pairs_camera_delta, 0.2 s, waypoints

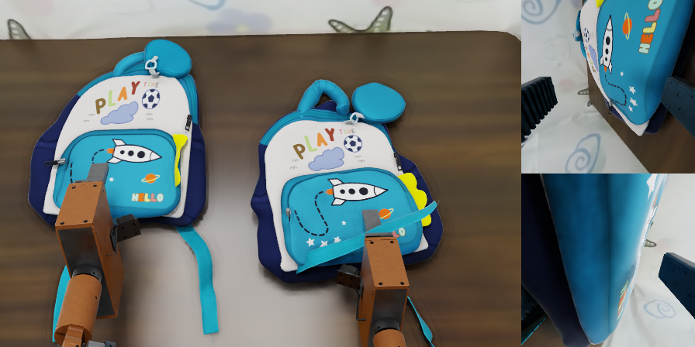R 164 103 927, -1 -62 78, -3 -78 -62, 87. L -224 36 874, -7 -55 83, 5 83 56, 88. Camera 957, 0 -37 -93

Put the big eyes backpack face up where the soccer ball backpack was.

R: position x=+4 y=+15 z=-52 rotation rx=-0.5 ry=-0.3 rz=+0.1 grip=-1 | L: position x=+1 y=-2 z=-2 rotation rx=+0.7 ry=+0.0 rz=+0.1 grip=-1
